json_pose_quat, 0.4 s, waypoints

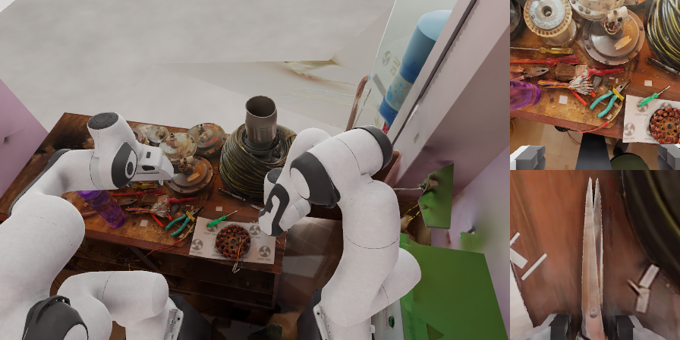R 354 -113 11, 0 0 -100, 88 -48 0, 32. L 333 300 319, 2 -1 -100, -1 -100 1, 78. Camera -167 -43 1105, 56 0 -83, -3 -100 -2
{"right": {"position": [0.354, -0.113, 0.011], "rotation": [0.000, -0.859, -0.512, 0.001], "gripper": 0.032}, "left": {"position": [0.333, 0.300, 0.319], "rotation": [0.006, 1.000, -0.006, 0.008], "gripper": 0.078}}

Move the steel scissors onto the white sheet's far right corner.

{"right": {"position": [0.354, -0.113, 0.012], "gripper": 0.000}}
